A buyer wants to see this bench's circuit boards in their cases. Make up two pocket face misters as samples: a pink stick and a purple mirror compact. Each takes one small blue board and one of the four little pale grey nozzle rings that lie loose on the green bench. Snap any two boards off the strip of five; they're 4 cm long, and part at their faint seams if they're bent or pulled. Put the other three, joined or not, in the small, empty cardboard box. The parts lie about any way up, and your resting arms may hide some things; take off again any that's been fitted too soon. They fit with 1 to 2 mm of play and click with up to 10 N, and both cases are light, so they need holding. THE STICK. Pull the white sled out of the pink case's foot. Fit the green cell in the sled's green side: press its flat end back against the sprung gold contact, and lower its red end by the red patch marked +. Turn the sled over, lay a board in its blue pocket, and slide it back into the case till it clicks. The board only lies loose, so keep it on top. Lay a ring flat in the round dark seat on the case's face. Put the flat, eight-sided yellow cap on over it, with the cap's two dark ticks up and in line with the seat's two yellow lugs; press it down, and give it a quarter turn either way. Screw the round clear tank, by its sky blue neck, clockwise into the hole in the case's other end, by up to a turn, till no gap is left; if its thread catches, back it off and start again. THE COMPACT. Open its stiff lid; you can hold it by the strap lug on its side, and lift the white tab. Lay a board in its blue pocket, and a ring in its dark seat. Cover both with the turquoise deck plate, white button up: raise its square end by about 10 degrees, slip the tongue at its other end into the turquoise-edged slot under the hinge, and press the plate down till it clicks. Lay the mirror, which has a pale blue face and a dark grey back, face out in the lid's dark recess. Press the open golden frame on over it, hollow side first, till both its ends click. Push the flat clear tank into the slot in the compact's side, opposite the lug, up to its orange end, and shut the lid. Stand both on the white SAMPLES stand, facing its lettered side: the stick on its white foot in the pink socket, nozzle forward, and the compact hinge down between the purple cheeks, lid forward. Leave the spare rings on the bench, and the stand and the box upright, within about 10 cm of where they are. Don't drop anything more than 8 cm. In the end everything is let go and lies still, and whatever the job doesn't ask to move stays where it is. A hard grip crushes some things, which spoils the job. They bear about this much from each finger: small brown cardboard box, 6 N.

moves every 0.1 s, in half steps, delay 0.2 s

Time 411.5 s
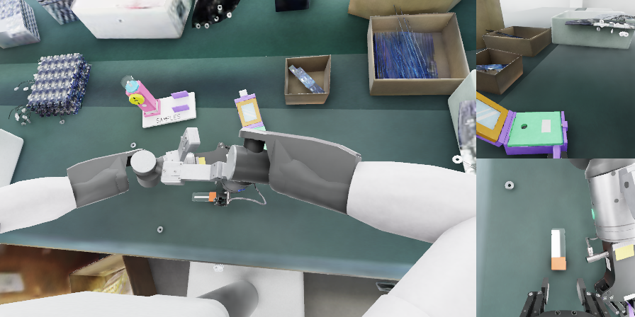C568 R454672288457590504510500600037e554589256 L473684316589541520522499403010e357610267

hold
hold
R502500504
hold
hold
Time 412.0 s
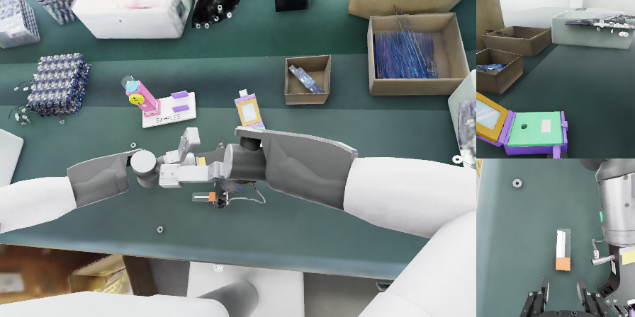C568 R454672287458591502506501600037e553588257 L473684316589541520522499403010e357610267

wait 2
R498504500
R496508500
R494512500
R494514498
R496510498
R496510496
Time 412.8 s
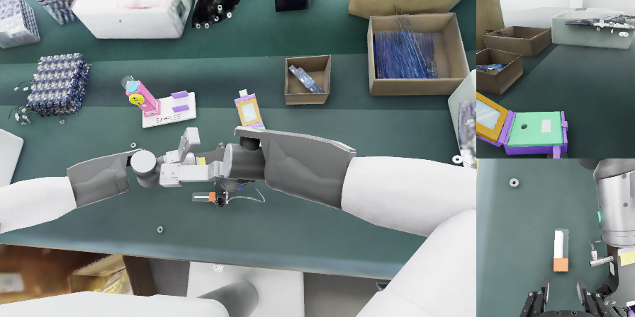C568 R454673288458591502506500600037e552589257 L473684316589541520522499403010e357610267

R496512498
R494514498
R494512498
R494512496
R494514498
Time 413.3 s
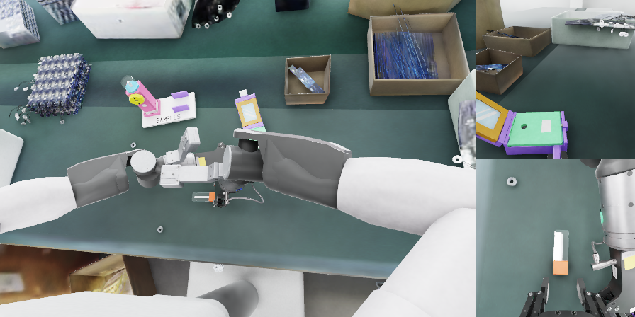C568 R453676288458591502506500600037e551590258 L473684316589541520522499403010e357610267

R494514498500502500500
R494514498
R494512496
R494510496
R494512496
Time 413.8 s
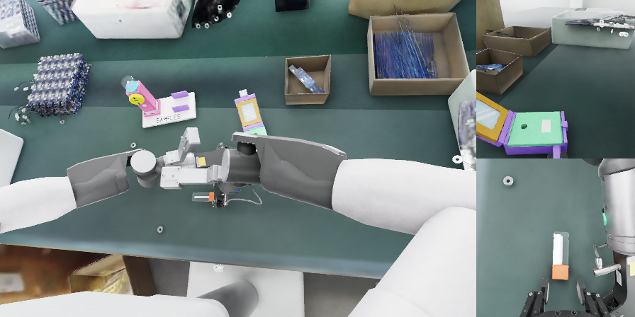C568 R452679288458591503507500600037e550592259 L473684316589541520522499403010e357610267

R494512496
R494514498
R494514498
R494514496
R494512496
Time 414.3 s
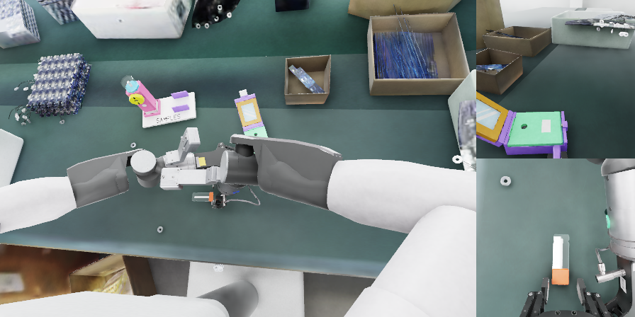C568 R450681289458591503507500600037e549593259 L473684316589541520522499403010e357610267

R494510498
R494510498
R494512498
R496510496
R498504498
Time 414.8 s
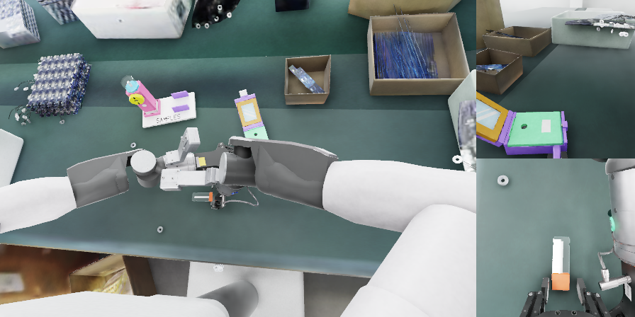C568 R449684289458591503507500600037e547595260 L473684316589541520522499403010e357610267

R500502498
hold
hold
R500502498500500500474
R500502498500500500474
R500500498500500500483
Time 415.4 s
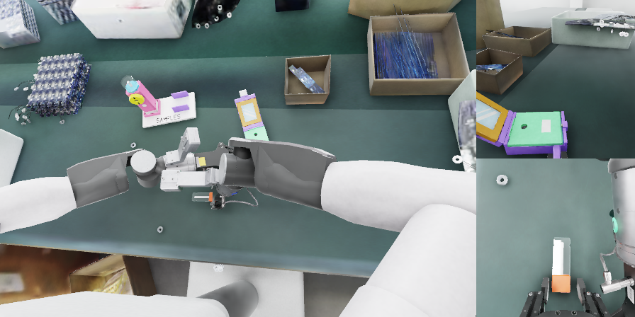C568 R449684288458591503507500600032e547595260 L473684316589541520522499403010e357610267

R500500498500500500488
R500500498500500500488
R500500498500500500488
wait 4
R502496500
R504490500
R518480499
R530470503500498500490
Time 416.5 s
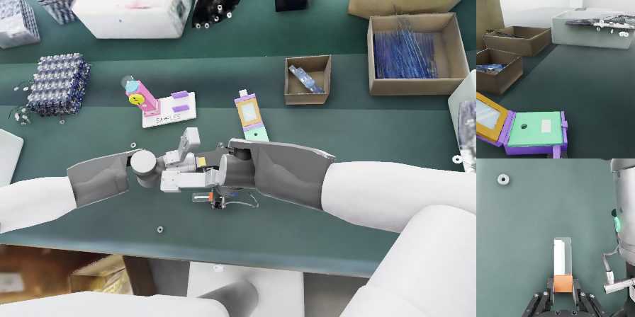C568 R449684288458591503507500600023e548594259 L473684316589541520522499403010e357610267

R546464508502496500490
R559460509502496500490
R547470510
R547476518502496500490
R557478517502492502490
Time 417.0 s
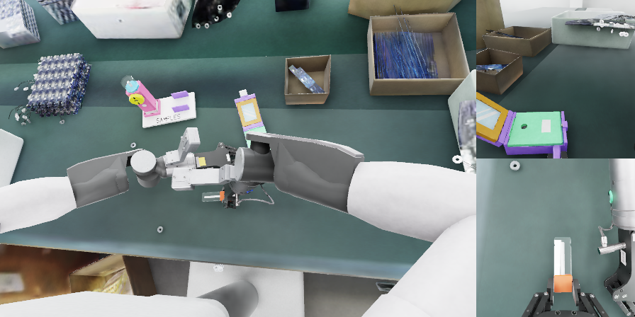C568 R460677288459591501505501600023e555588254 L473684316589541520522499403010e357610267

R565478525e532480462
R568484533502498500490e526486467
R564486535500494502490
R566488537
R564490545502496498490
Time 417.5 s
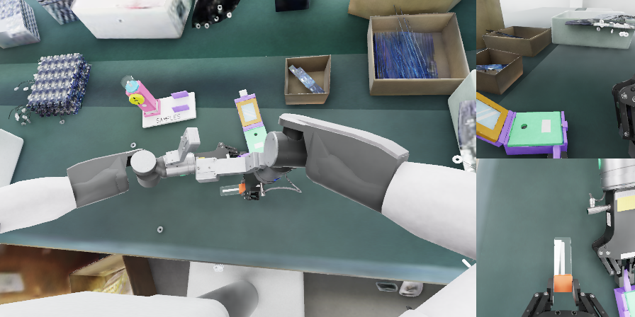C568 R473673291458591498498501600023e561583248 L473684316589541520522499403010e357610267

R564492547502494500490
R560492549502496500490
R559496553502496500490
R555498559502494500490
R551498558502494500490
